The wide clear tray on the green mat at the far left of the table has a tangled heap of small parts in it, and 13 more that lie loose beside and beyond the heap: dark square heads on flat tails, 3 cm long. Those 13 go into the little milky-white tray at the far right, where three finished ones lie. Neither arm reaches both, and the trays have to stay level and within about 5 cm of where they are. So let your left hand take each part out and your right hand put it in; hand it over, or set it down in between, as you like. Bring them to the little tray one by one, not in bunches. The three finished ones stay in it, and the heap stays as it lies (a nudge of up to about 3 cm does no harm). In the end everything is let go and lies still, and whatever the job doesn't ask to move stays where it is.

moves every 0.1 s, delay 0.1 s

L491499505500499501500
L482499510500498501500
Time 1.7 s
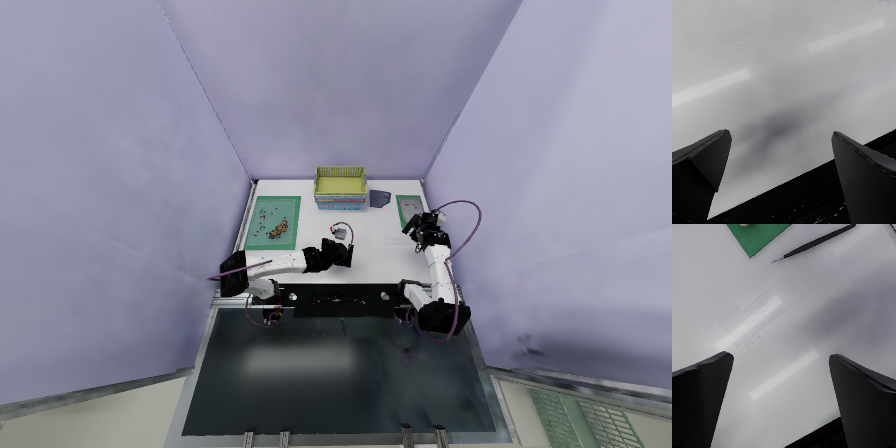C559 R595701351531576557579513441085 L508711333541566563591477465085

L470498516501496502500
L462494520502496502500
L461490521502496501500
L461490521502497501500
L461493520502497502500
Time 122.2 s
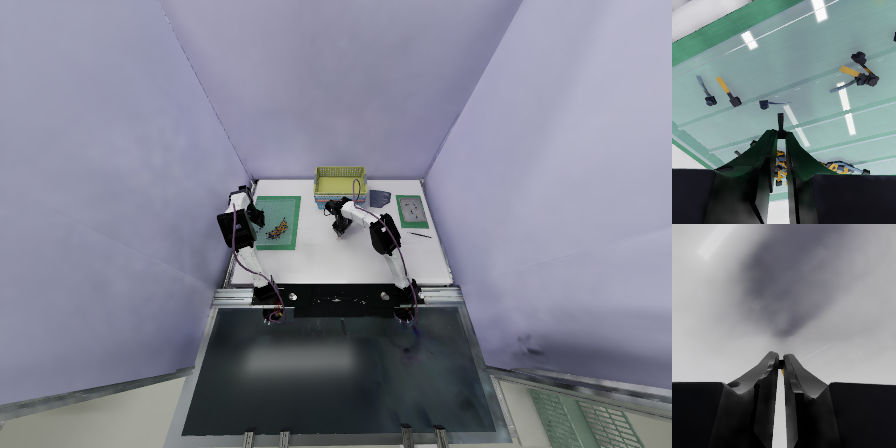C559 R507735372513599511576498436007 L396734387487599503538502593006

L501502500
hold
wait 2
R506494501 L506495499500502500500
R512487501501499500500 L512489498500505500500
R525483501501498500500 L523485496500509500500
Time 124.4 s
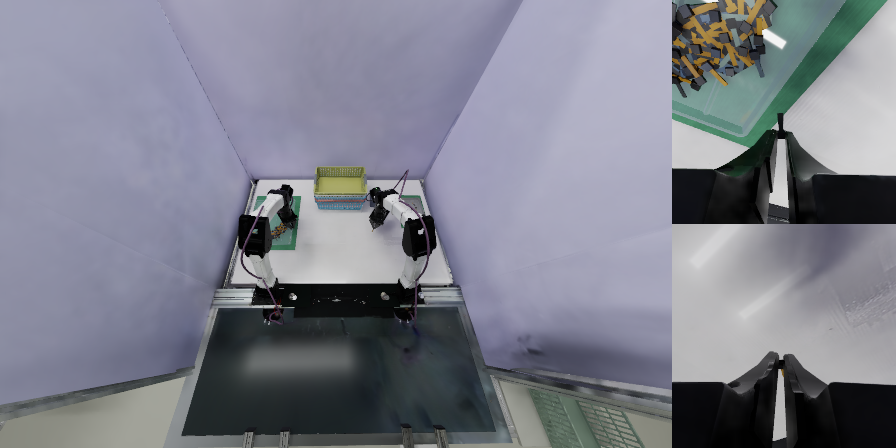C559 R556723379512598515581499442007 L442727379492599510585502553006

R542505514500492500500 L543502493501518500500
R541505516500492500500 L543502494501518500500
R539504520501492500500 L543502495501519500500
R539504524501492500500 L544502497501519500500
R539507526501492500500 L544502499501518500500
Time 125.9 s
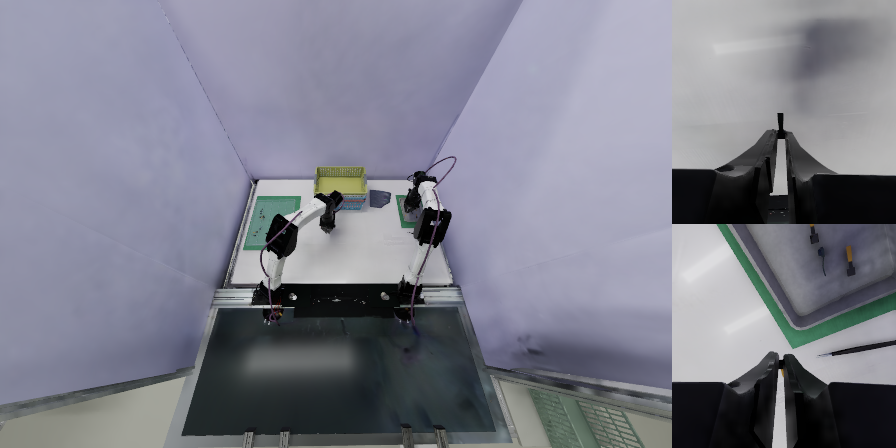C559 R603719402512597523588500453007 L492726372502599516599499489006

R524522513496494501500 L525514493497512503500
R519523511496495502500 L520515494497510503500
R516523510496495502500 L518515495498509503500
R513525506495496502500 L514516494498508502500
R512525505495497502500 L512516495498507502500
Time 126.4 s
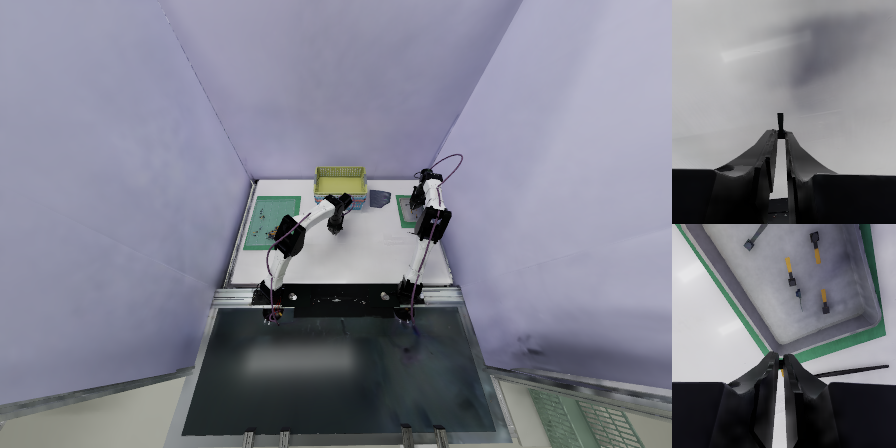C559 R611721408512596523590500456007 L501728370504599515597500477006

R510525504496497502500 L511515496498506502500
R509525504496498502500 L511516498498505502500
R508526502497498502500 L511517498498504502500
R508526504497498502500 L510517498498504501500
R506527503497498502500 L508518498499504501500
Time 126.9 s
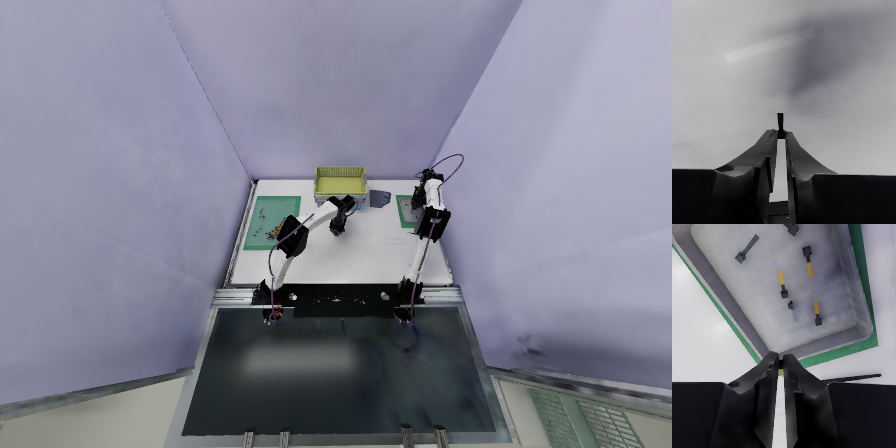C559 R614723409511597522591499458007 L503730369504599514596500473006

R506530504497498502500 L507518498499504501500
R505528503498499502500 L507517499499503501500
R504525503 L506517498499503501500
R504523503 L505517498499502502500
R504523502 L504516498499502502500
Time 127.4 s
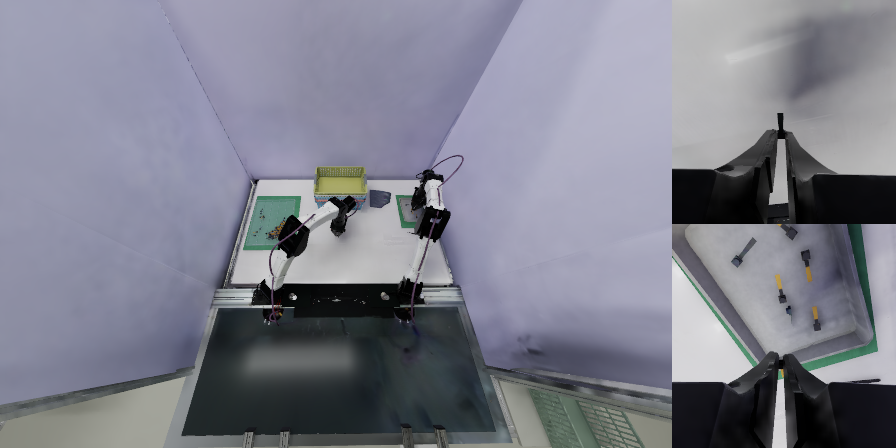C559 R615725409511597522591499459007 L504731369504599514596500471006

R503521502 L504516497498502502500
R503521502 L504516498498502502500
R503520501 L503515498
R502518500497499501500 L502508499
R501512499 L502500501
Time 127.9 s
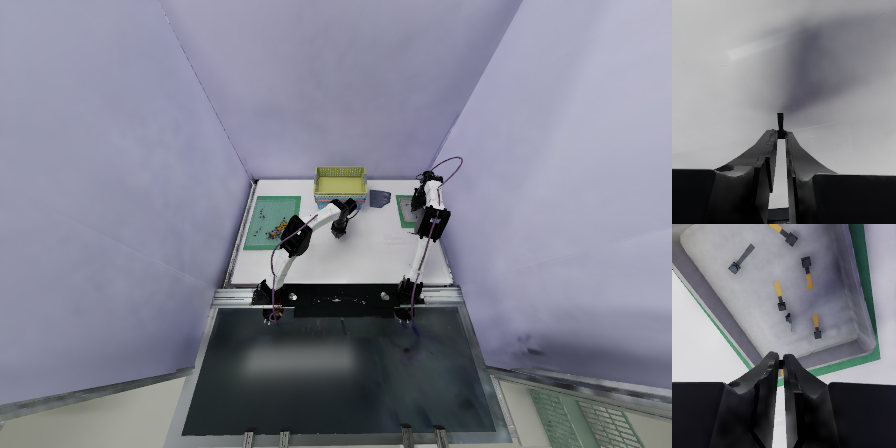C559 R616728410510597522591500459007 L504735368502599512595502470006

R500504500 L501497502
R499497501 L500497501
R499495501 L500497501
R499495501 L500497501
R499495501 L500497501
R499495501 L500497501
R499495501 L500497501
R499495501 L500497501
R499495501 L500497501
R499495501 L500497501
R497502500 L500502501
R495509499 L500507500
R496512499 L500510500
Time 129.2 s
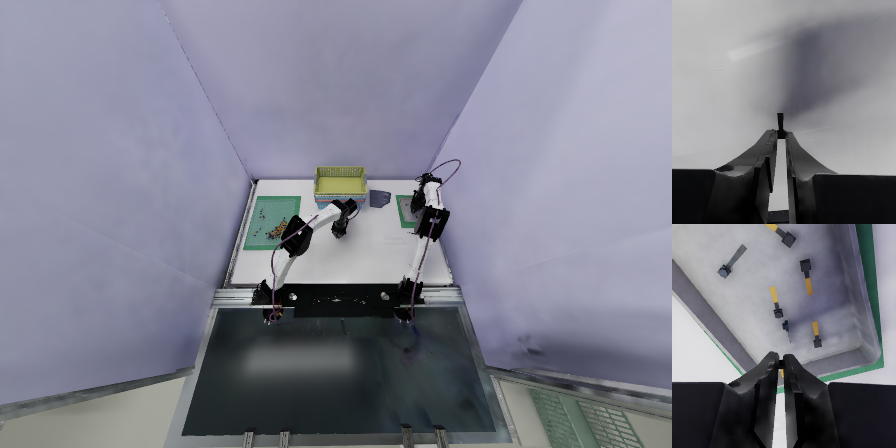C559 R616732409509598519591500459006 L505736369503599512595501469006

R496510500 L500513500
R499502504503501499500 L498515498
R500500504504501499500 L497516497
R500500502 L496515496
R499499500 L496515496
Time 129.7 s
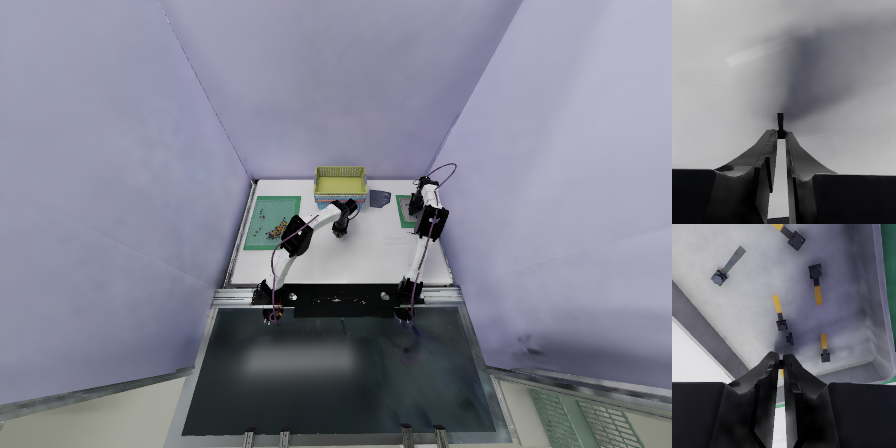C559 R615738409508598518592500460006 L506737370505599514595500469006

R500494501503501499510 L495514495498500502514
R500493502503501499510 L495514495498500502513
R500493502502501499509 L495513494498500502510
R500493501 L495512495
R499493500 L495511495
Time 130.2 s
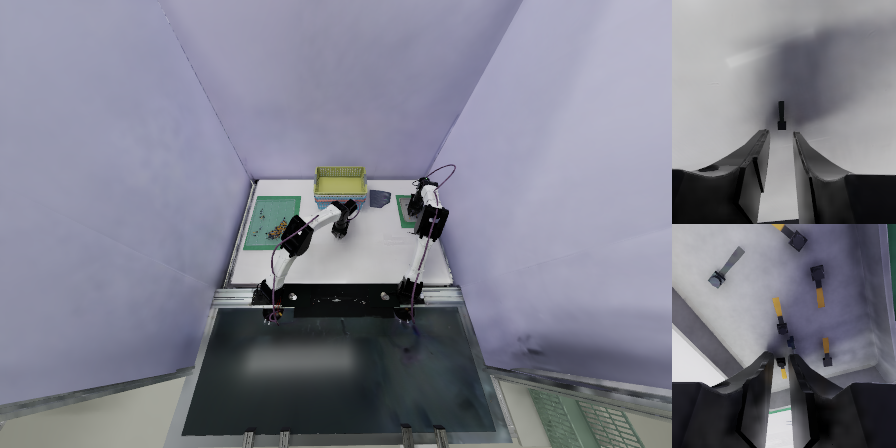C559 R615739409508598519592500460015 L506738370505599515595500469019

R499493500 L495510495
R499494500 L496508496
R499486500 L498496498
R500480500 L499484499
R496470496 L492474500500501500500
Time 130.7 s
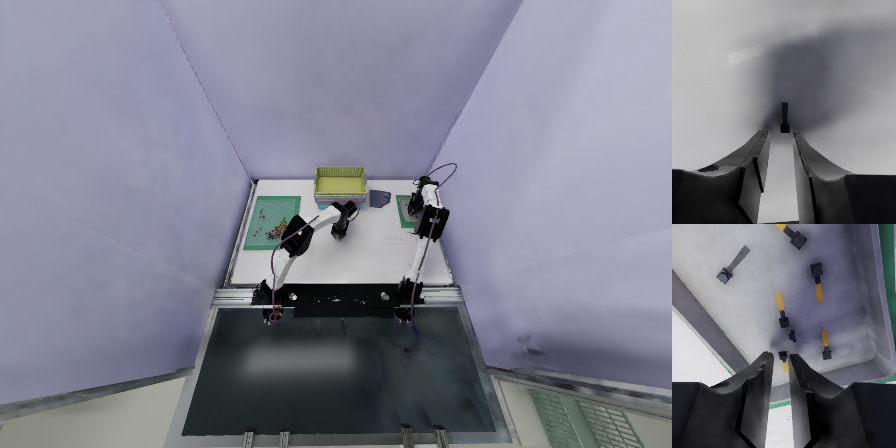C559 R615736409509597520591500460016 L505740369503599513595501469019

R492459493 L485463501500502500500
R481467483 L474462503501503499500
R472474474497499501500 L465461505501504498500
R466486469497499501505 L457468506502504498500
R465496469497499501505 L452478503500505500500
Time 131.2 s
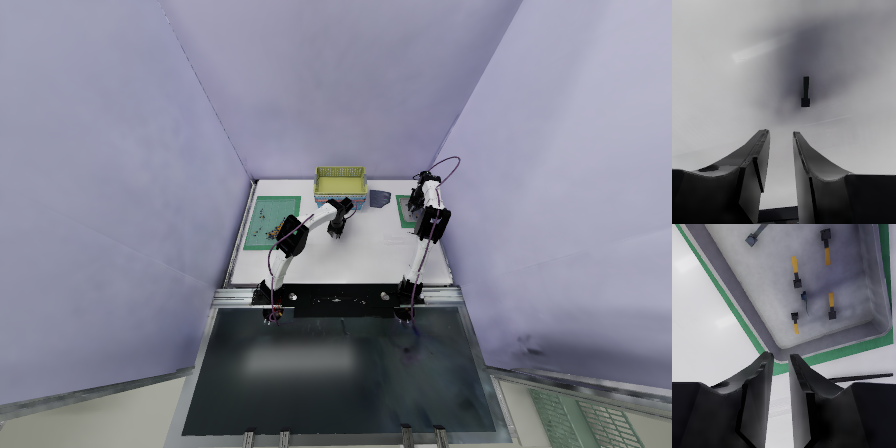C559 R609724405508597521592501460016 L498733369503599513594501466019

R466504473498500500505 L454487501499506500500
R468507477 L458490503500508499500
R468507480 L459490505501508498500
R468505482 L459488506502508498500
R468504482500502499505 L460488508503507497505
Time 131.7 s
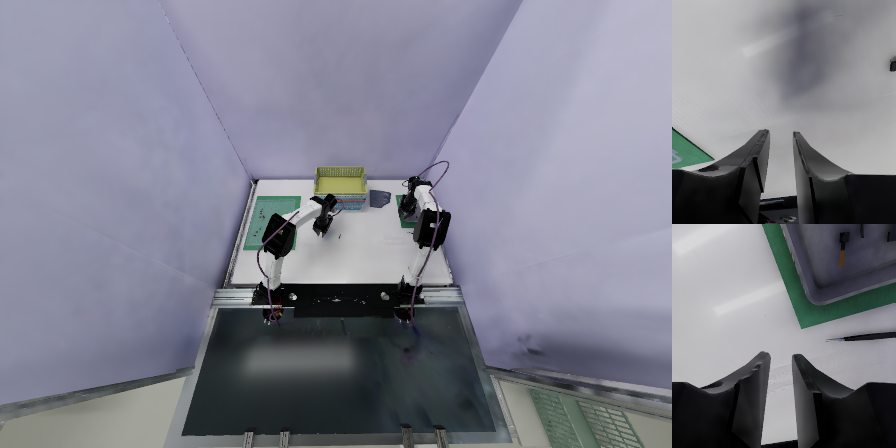C559 R593723393506598518593501463021 L480730370502599510592502461019

R468505482500502499505 L460489508503508497505
R468506482499502499505 L460491507503508497500
R467508480 L460492507502508498500
R466508481 L460492507502508498500
R466508481498502499500 L460492508502508498500
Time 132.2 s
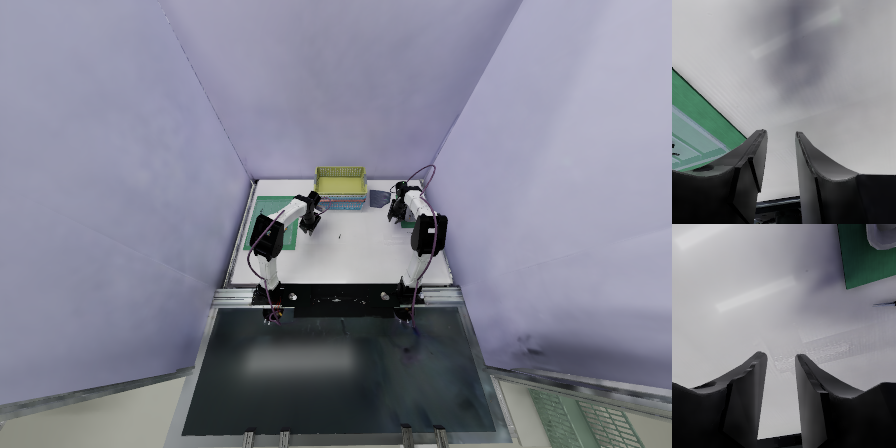C559 R578723385506598519593501464027 L463729372503599510590502456023

R466508483498502499500 L459493507502508498500
R466508483498502498500 L459493507502508498500
R465509483498503498500 L460493507502508498500
R465509484498503498500 L460493507502509497500
R464508486498503498500 L460494507502509498500
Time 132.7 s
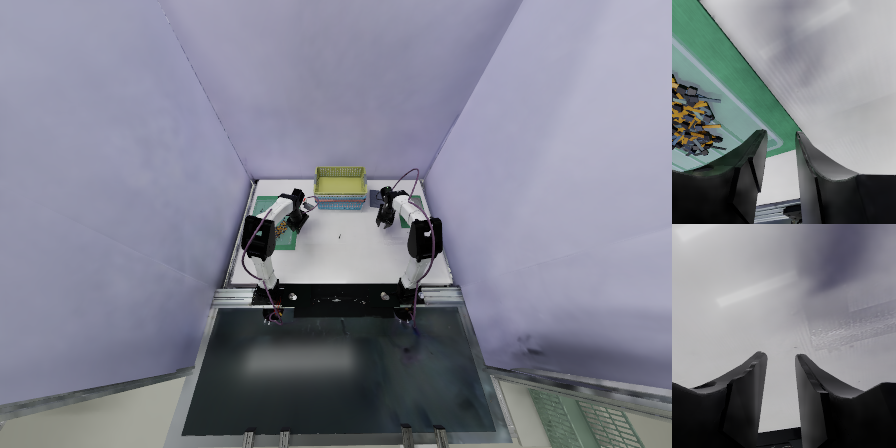C559 R562723378505598519594502466027 L446729375504599510587502450023

R465509487498503498500 L460494507502509498500
R464509488498503498500 L461493507502509498500
R464510489497504497500 L461493507502509498500
R464511490497504497500 L461493507501509498500
R464511493496504497500 L461493508501508498500
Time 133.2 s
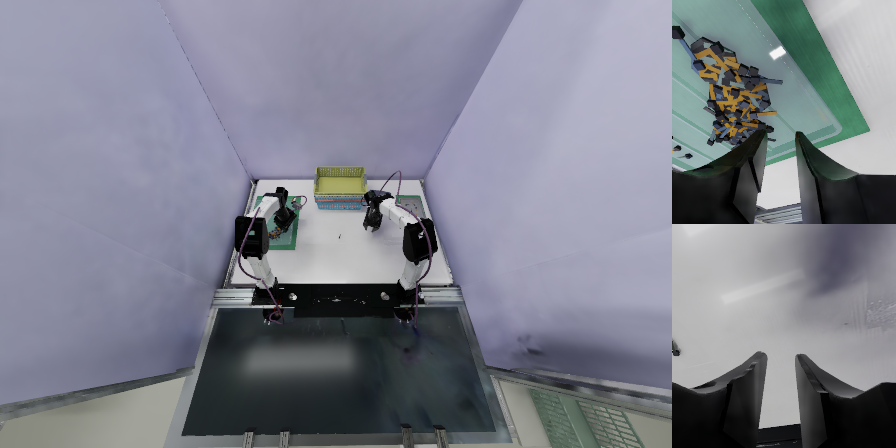C559 R544723373504598520594503467027 L429729377505599510583501444023

R464512496496503496500 L461493509501508498500
R463514497495503496500 L461494511500508498500
R464517496494503495500 L461497510499509498500
R464517496494503495500 L462500509498509497500
R466516499494503494500 L465500506498508497500
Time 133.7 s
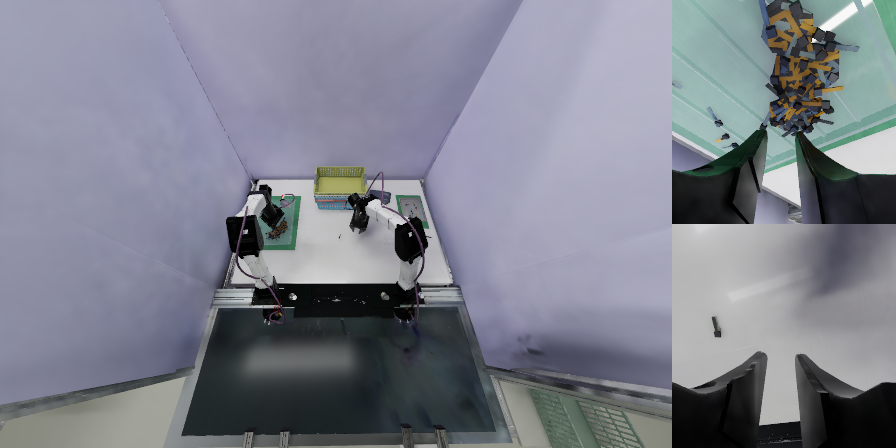C559 R527723371502598520595505468027 L413728381506599512579503439023

R469516500495503494500 L468499506498508497500
R475517500495503494500 L474498505498507497500
R481518499495503493500 L479499505498506497500
R487519499494503493500 L483501504498505497500
R489520500495502493500 L486502502498504497500
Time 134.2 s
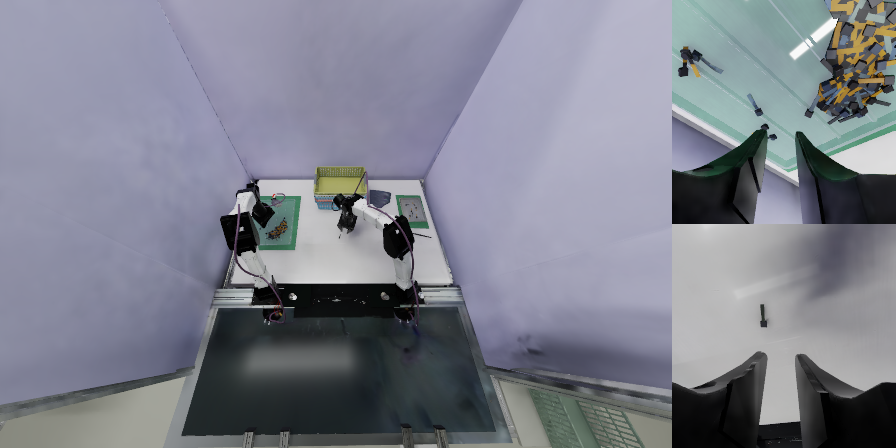C559 R512723372501598520594506467027 L400728384506599512575503434023

R493522500495502493500 L489502502498504497500
R496522500495501493500 L490502501498503497500
R498522500495501493500 L492502502499502497500
R499523500496501493500 L493504502499501497500
R500524500496501494500 L495505501499501497500
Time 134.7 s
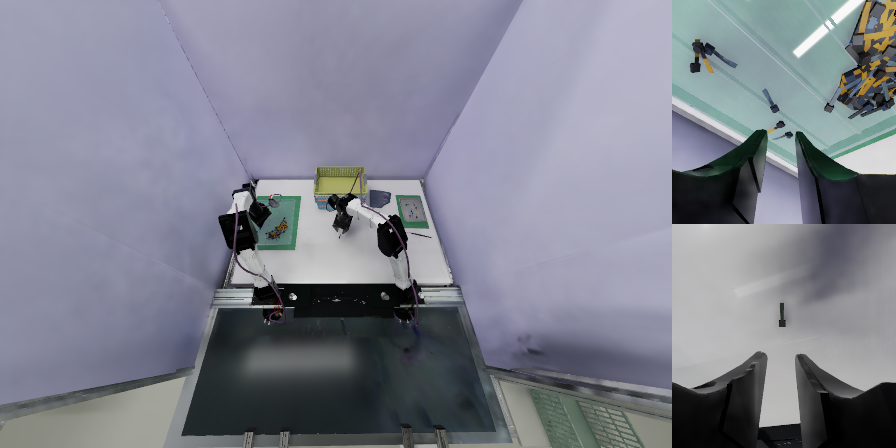C559 R507725372501598519594505467027 L395729385507599510572502431023

R501524500496501494500 L496506502499501497500
R502525500496501494500 L497506503500501497500
R503526501496501494500 L497507504500500497500
R503524501497501494500 L498506504
R503522501497500494500 L499505503
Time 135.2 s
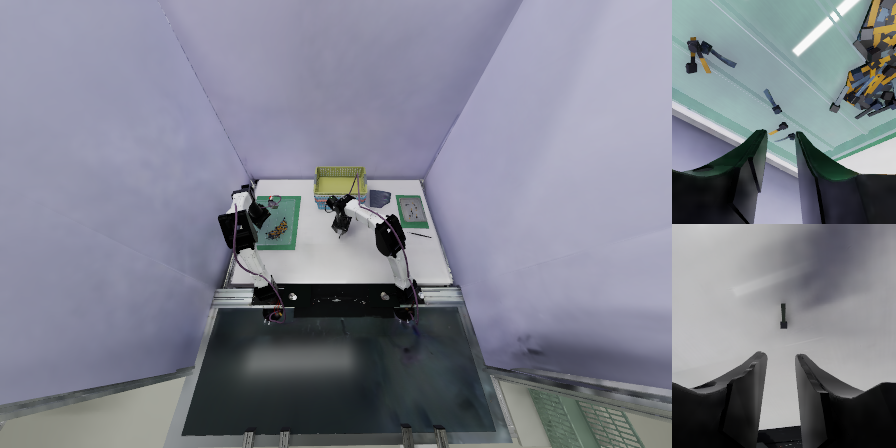C559 R506727372502599517594504466027 L394731385507599509571501430023

R503521501497500495500 L499503503
R504521502497500494500 L500502502
R504521502497500494500 L500502502
R504521502497500494500 L500502502
R504518501498500495500 L500501502
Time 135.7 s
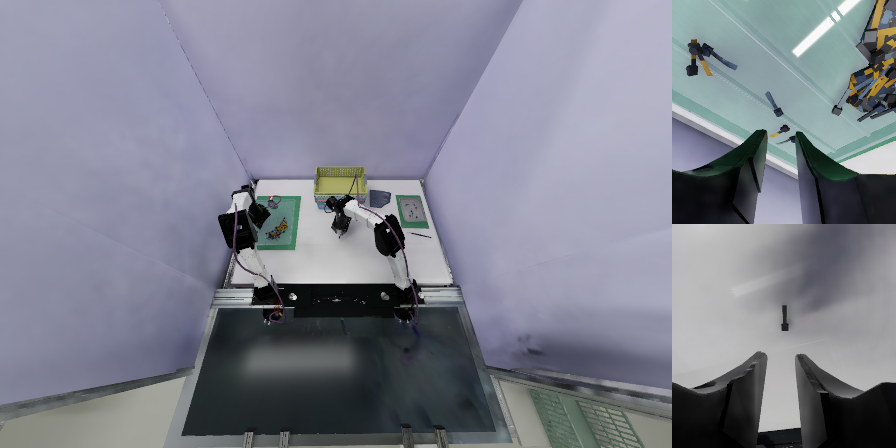C559 R506729372503599516594502466027 L394732385508599509571501430023

R504510500499500497500 L500500502
R502502501 L500498502
L500497501
hold
hold
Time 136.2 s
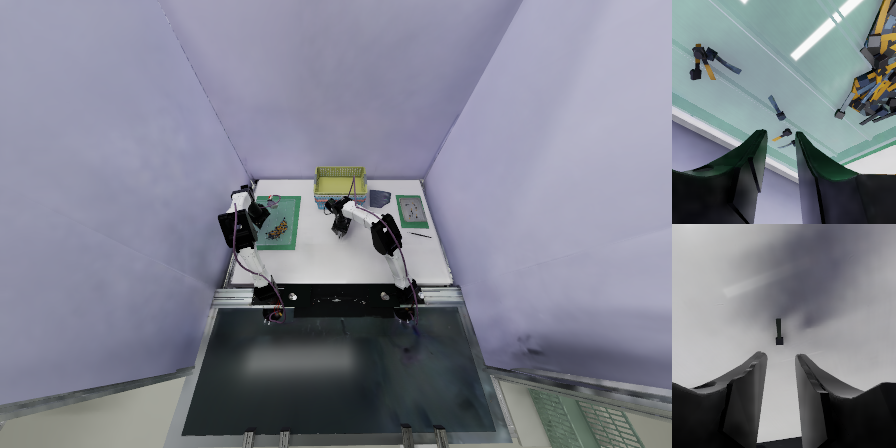C559 R507733372507599515594499466027 L394732386510599510572500430023

L500500497
L500500498
L500501498
R499505499 L500507500499497500500
R498510498 L500511501499494500500
R498513498 L500514502499492500500
R500516496 L500515501500493500500
R500516496 L500514502501495501500
